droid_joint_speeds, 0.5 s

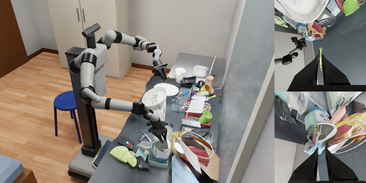R joints -38 49 -27 -84 -64 -31 -57, 596 -335 190, 47 -15 -87, 59 79 18, 20. L joints -46 48 -34 -128 -115 -51 -7, 502 16 373, 63 -55 -55, 73 67 15, 10. Camera 768 -1210 1123, -29 77 -56, 94 35 0

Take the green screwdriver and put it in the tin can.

[-0.11, 0.55, -0.02, -0.73, 0.62, -0.03, 0.02, 0.73, 0.00, 0.00, 0.00, 0.00, 0.00, 0.00, 0.00, 0.96]
